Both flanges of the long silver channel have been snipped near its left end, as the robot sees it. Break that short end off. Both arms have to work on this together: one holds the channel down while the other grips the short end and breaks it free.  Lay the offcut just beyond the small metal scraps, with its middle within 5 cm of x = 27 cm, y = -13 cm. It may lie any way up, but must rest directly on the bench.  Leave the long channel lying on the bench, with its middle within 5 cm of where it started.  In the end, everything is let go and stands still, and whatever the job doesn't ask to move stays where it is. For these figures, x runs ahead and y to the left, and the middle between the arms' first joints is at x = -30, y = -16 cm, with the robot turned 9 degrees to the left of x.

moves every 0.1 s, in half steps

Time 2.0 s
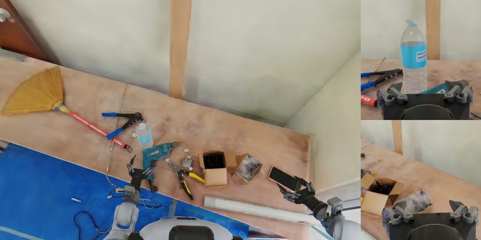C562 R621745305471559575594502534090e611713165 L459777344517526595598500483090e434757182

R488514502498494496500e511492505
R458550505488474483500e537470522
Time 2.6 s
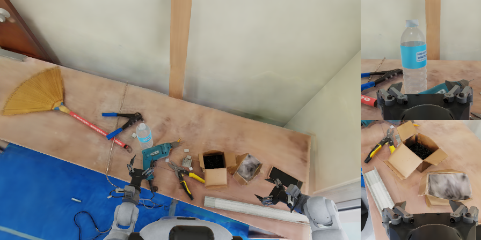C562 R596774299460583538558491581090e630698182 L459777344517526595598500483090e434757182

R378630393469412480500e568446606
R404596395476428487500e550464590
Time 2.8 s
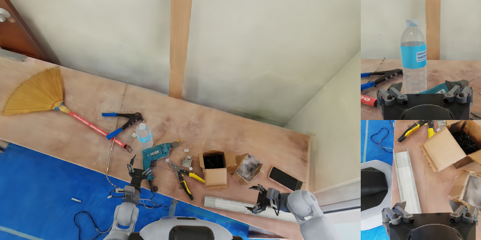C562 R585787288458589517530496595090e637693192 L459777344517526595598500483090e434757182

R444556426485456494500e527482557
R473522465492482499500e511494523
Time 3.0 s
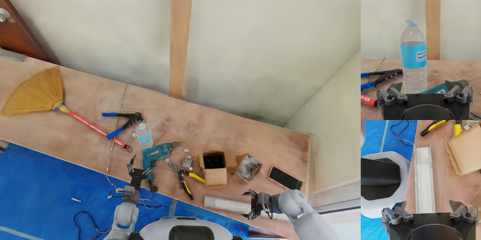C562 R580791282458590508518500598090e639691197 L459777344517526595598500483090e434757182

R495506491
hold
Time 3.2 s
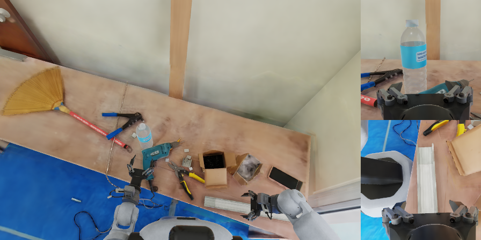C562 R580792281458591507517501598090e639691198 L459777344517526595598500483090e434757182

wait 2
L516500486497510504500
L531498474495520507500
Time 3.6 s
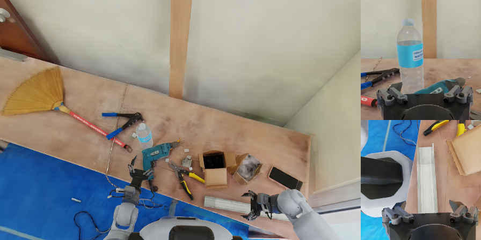C562 R580792281458591507517501598090e639691198 L462778342521527594597502478090e431755182

L542494462493528511500e421462496
L549494456492532513500e413458501
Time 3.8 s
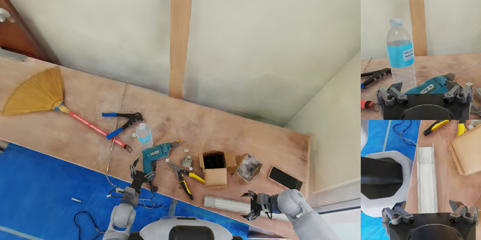C562 R580792281458591507517501599090e639691198 L466777338530531590594505467090e423752182

L556494453492534513500
L553494453491534511500
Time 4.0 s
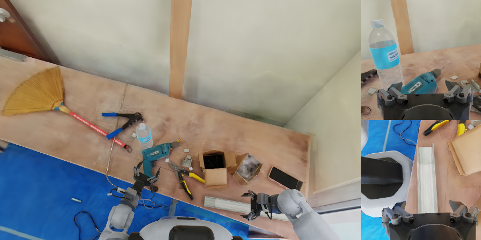C562 R580792281458591507517501599090e639691198 L472777333539536585589508455090e416748182

L551492453492534513500
L551492453494534513500
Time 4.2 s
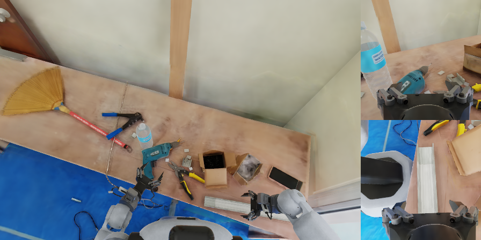C562 R580792281458591507517501599090e639691198 L477777328548540578582510444090e409745184

L553492453494534513500
L551496453492532513500
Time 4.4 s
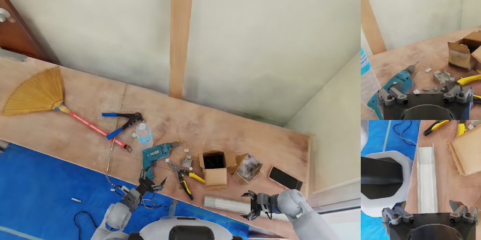C562 R580792281458591507517501599090e639691198 L483777323555545570575511434090e403742188

L555492457493534511500
L557494456493534511500
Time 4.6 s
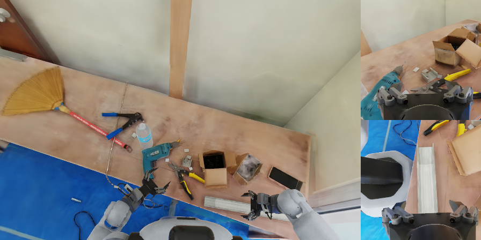C562 R580792281458591507517501599090e639691198 L488777318561550562565512425090e398741193

L555498459492534513500
L557498458494534513500e441492588
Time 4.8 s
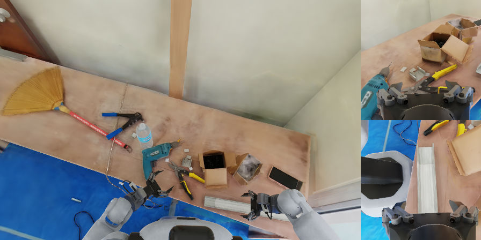C562 R580792281458591507517501599090e639691198 L494777313565555552555512417090e392741200

L557498460493534511500e446492598
L557504458491536511500
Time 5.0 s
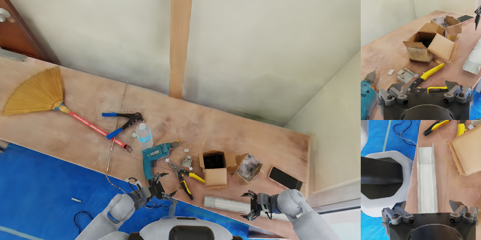C562 R580792281458591507517501599090e639691198 L500777308569559541544511411090e387740211

L558506462494536513500
L556512465494534513500
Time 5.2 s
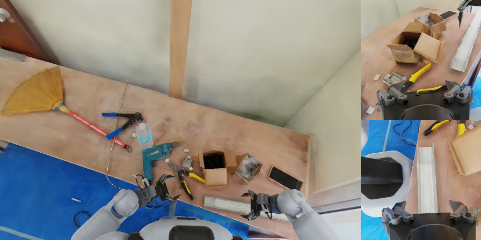C562 R580792281458591507517501599090e639691198 L506778304571563530531510406090e384741223

L558514466493534511500
L554520467494534513500
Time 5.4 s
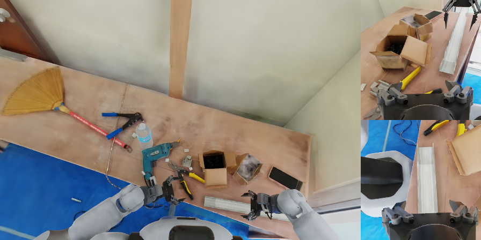C562 R580792281458591507517501599090e639691198 L513779300572566520520508402090e380736240

L549528470494536517492e485414701
L551530469494536517492e516422693
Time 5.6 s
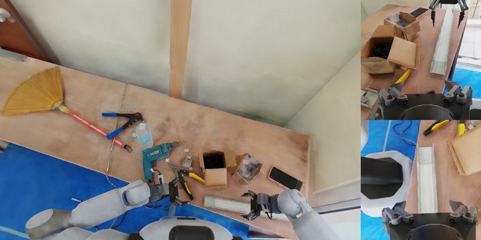C562 R580792281458591507517501599090e639691198 L518781297571569510508506400086e380729259

L545534476494534517494e538436671
L540532481494530515500e548454637
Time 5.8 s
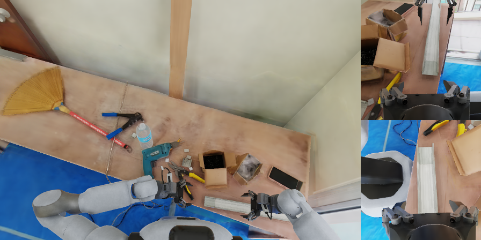C562 R580792281458591507517501599090e639691198 L523784294568573499496503400082e383723274

L531524490497522510500
L516512496499512506500
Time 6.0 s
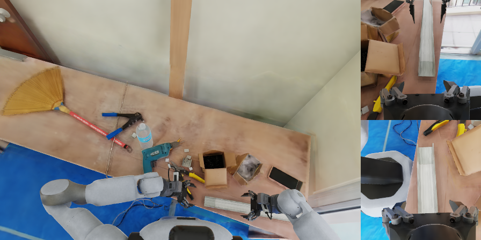C562 R580792281458591507517501599090e639691198 L526786292566575494489502401082e387721283

L514510496499506504500e519482536
L515512494
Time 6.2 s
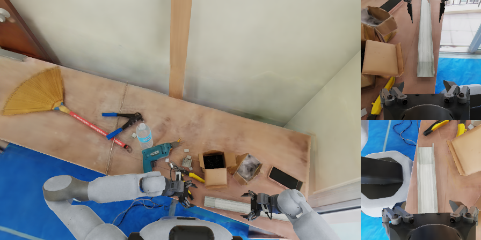C562 R580792281458591507517501599090e639691198 L527787292565576493487501401082e389720286

L517512494500504502500
L513510494e518484530
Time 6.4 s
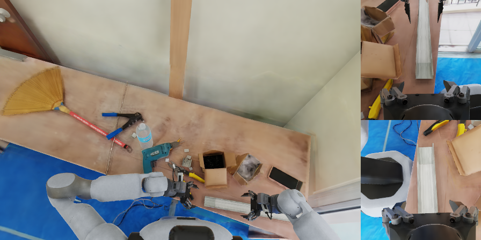C562 R580792281458591507517501599090e639691198 L529788291564576491486501401082e391719289

L512508497500504500500e516476530
L510508497
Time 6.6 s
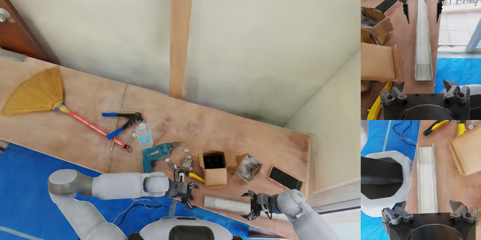C562 R580792281458591507517501599090e639691198 L530789290564576491485501401082e393718291

L510508497500502502500
L511508495498504502500e520480530
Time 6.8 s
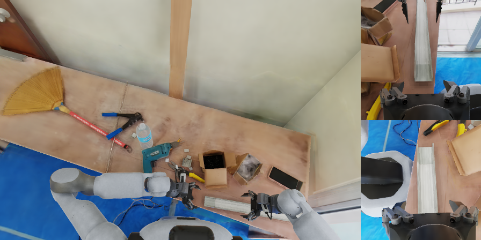C562 R580792281458591507517501599090e639691198 L532789290564576489484500401082e394717293

L508506497e516468530
L501504506
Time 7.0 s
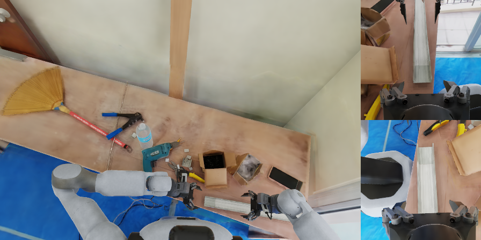C562 R580792281458591507517501599090e639691198 L532790289564576489483500401082e396714296

hold
hold
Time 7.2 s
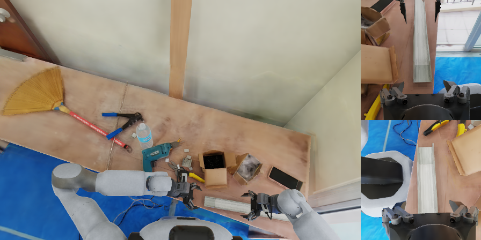C562 R580792281458591507517501599090e639691198 L532790290563577489483500401082e396714296

hold
hold
R496508501500500500482 L508508501502498500488
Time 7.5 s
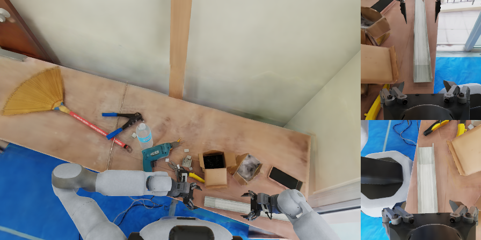C562 R580792281458591507517501599087e640691198 L533790290564576489483500401081e396714296

R492518503500500500482 L516516498500498500487
R490522503500500500488 L519522492498500500491e528492529
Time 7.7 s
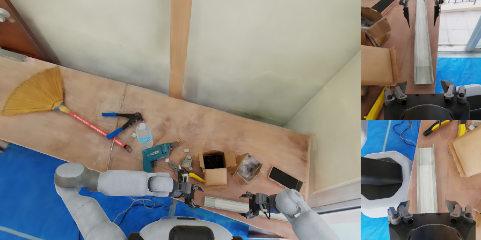C562 R578794282458590507517500599074e640691200 L535792289564576490484500401071e398715298

R492524501 L520522495e531484534
R498516498 L508514499
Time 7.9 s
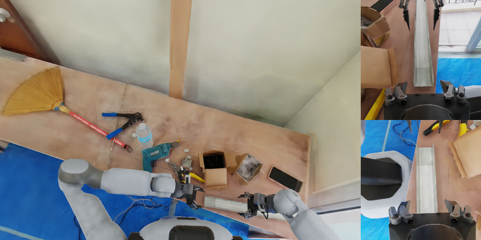C562 R577796282458590507516500599073e641691202 L536793289564576490484500401070e401713301

R498516498 L510516497
R496520502 L516518498e528486527
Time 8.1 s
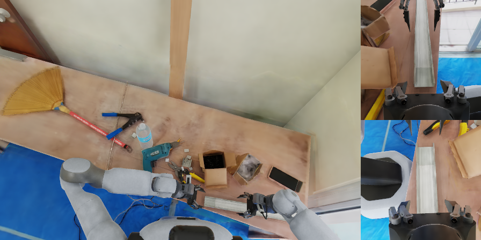C562 R577797282458590507516500599073e641691203 L538795289564576490484500401070e403713302

R496522501 L517520494e532480530
R498520498e503508510 L510520499
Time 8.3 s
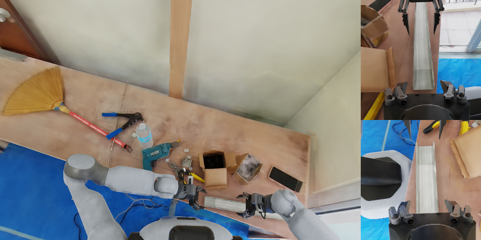C562 R576799282458590507516500599073e642691205 L540797289564576490484500401070e406712305

R496518499e503508508 L510518499
R497514504 L512516498e525488521
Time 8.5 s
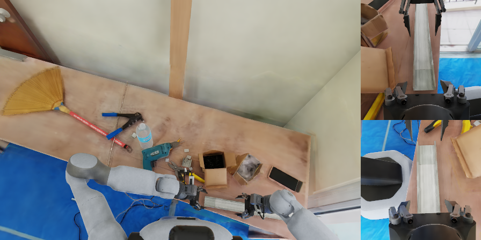C562 R575801282458590506516501599073e642692206 L541798289564576490484500401070e408712307

R499512504 L510514497e527478523
R500512502 L506512499
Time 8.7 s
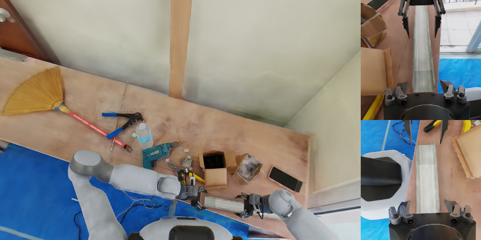C562 R575802282458590507516500599073e643692207 L542799288564576490484500401070e410710309

R500512502 L506512499
R500512500 L506512499
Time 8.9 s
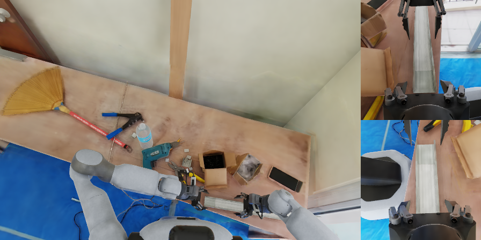C562 R575803283458590507516500599073e643692208 L543800289564576490484500401070e411710310

R500510500 L506512497e522480517
R498510500 L506510497e525474521
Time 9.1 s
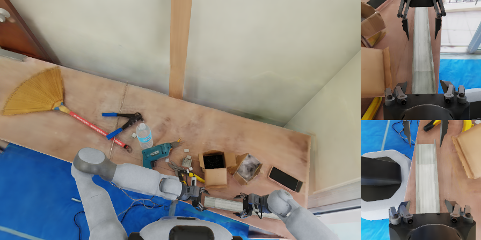C562 R574803283458590507516500599073e643692209 L544801288564576489484500401070e413708311

R500510500 L502510500
R500510498 L502510500
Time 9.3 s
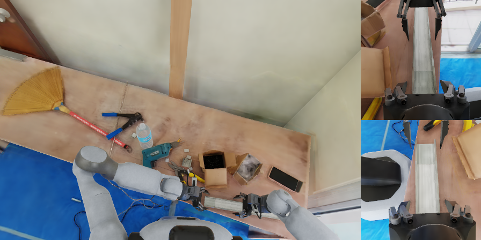C562 R574804283458590507516500599073e644692210 L544802288564576490484500401070e415707312

R500510500 L504508499
R500510500 L504508498e520486514
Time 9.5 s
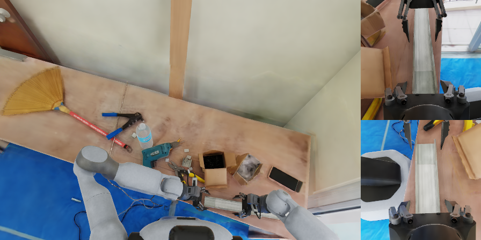C562 R573805283458590507516500599073e644692211 L544803288564576490484500401070e416707313

R502508500 L504506498e520480516
R502508498 L502508500
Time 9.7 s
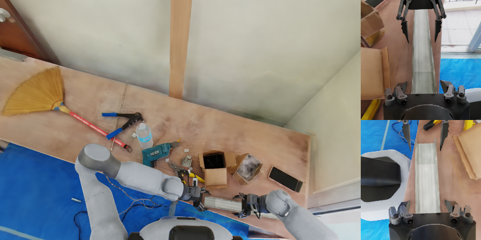C562 R573805283458590507516500599073e644692212 L545803288564576490484500401070e418705314

R502508498 L502508500
R500508498 L504508498
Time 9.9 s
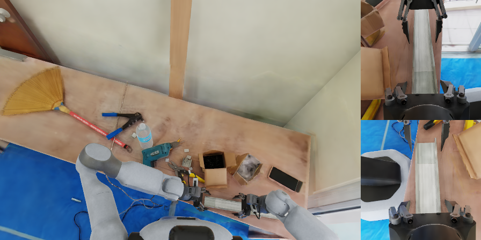C562 R573806283458590507516500599073e644692212 L545804288564576490484500401070e419705314

R500510500 L504510498e517494508
R500510500 L504510498e517490510
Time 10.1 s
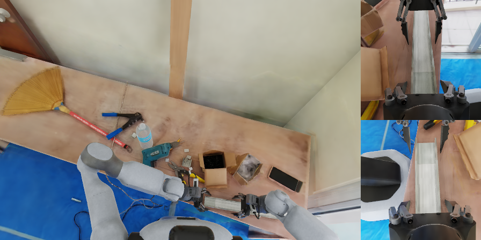C562 R573807283458590507516500599073e644692213 L546805288564576489484500401070e420705315

R502506500500500500460 L500506502500500502460
R504504499500500500460 L500502500500500500460
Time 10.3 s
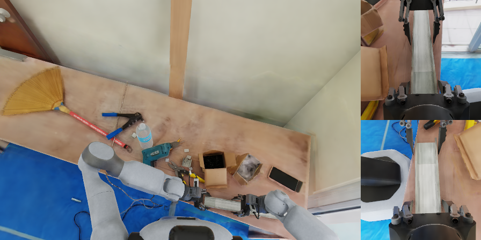C562 R573807283458590507516500599056e644692213 L546805288564576489484500401054e421704315

R504504499500500500460 L500500500500500500460
R504502499500500500460 L500500500500500500460
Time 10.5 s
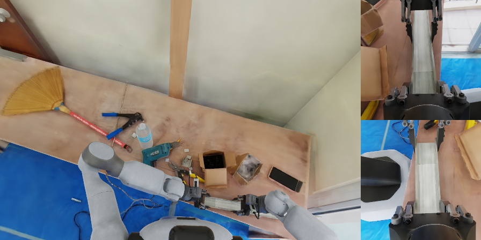C562 R573807283457590507516500599050e644692213 L546805288564576489484500401050e421704315

R504502499500502500460 L500500500500500500460
R504502499500502500460 L500500500500500500460
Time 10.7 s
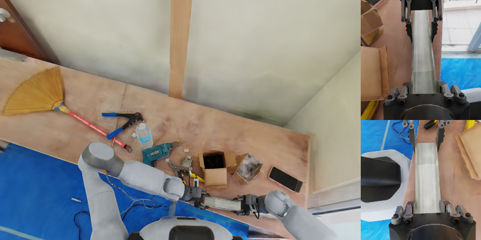C562 R573807283457590507516500599050e644692213 L546805288564576489484500401050e421704316

R504502499
R504502499
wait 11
L500498500501500508490
L498496500504500514490
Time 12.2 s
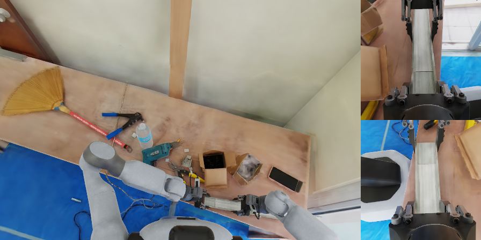C562 R573807283457590507516500599050e644692213 L546806288561579490484500401050e423704316

L498494500504500518490
L496492501505500522490e560450527
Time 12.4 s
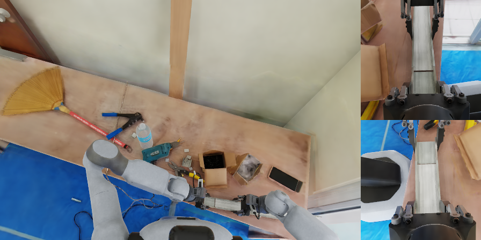C562 R572807283457590507516500599050e644692213 L545805288555583491485500401050e427701318

L494492503505502520490e564436526
L492490503504504518490
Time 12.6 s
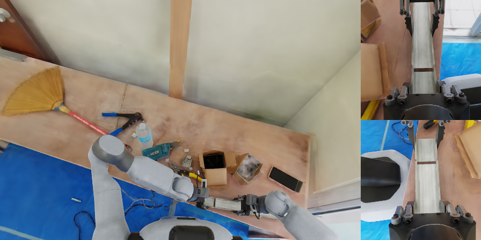C562 R573807283458590507517500599050e644692213 L544805288548587492484500401050e433696320

L488488503503502508490
R496498499 L484488504e508450503
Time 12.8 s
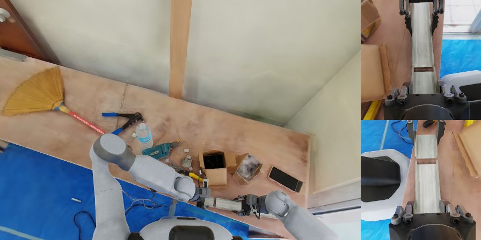C562 R574807283458590507517500599050e644692213 L543803288547588492484500401050e434692321

R496498499 L474482503e502434500
R496498499 L469474506
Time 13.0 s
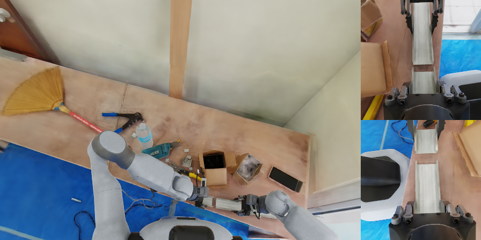C562 R574807283458590507517500599050e644692213 L541801289547588493484500401050e434686321

R496498501 L470464504
L474458501e484436488
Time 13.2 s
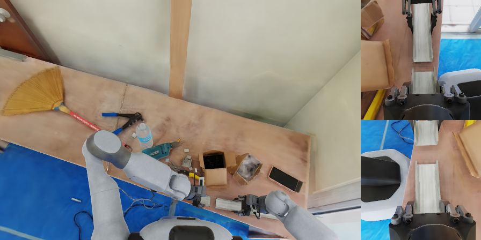C562 R573807283458590507517500599050e644692213 L538797289547588492484500401050e432682320

L486472500e499452494
L492492501
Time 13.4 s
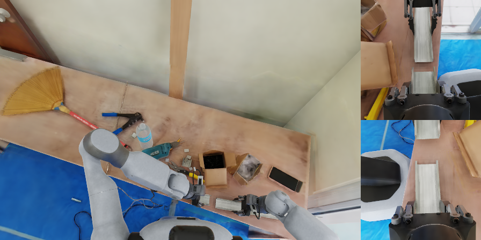C562 R573807283458590507517500599050e644692213 L537795290547588493484501401050e431677319

L498502496
hold
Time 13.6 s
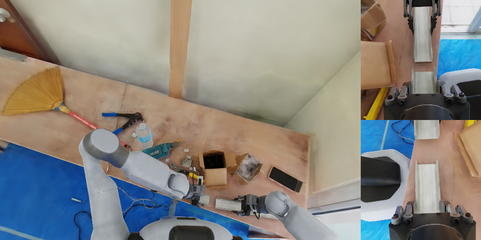C562 R573807283458590507517500599050e644692213 L537795289547588493484501401050e431677319

hold
L473492511500498500490
L447484525500496500490
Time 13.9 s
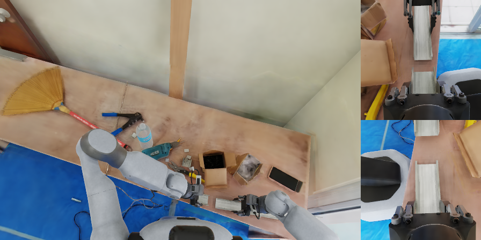C562 R573807283458590507517500599050e644692213 L534794291547588493484500401050e428676317

L436480536502486498490
L440480538501478494490e428466461
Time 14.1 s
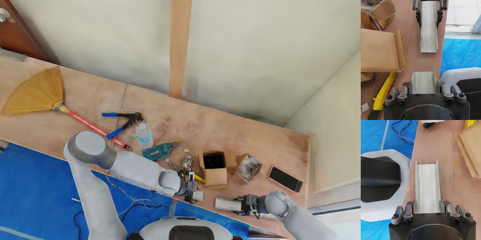C562 R573807283458590507517500599050e644692213 L528792295549587496490501400050e420673314

L443482531501478494490e434470460
L447484543501480496490
